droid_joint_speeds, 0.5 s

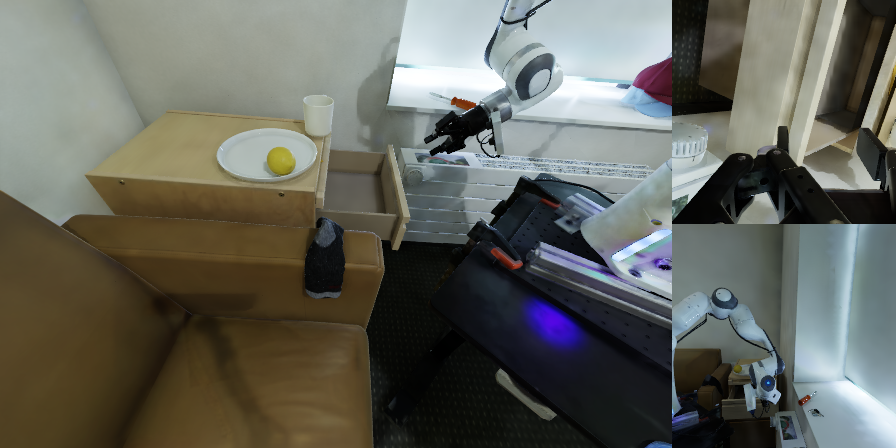R joints -3 49 -34 -125 97 105 -82, 469 -155 36, 49 62 -61, 28 55 78, 56. Camera 155 574 423, 48 -50 -72, -68 -73 6

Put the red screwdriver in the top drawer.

[0.21, -0.15, -0.29, 0.13, -0.48, 0.21, 0.21, 0.37]
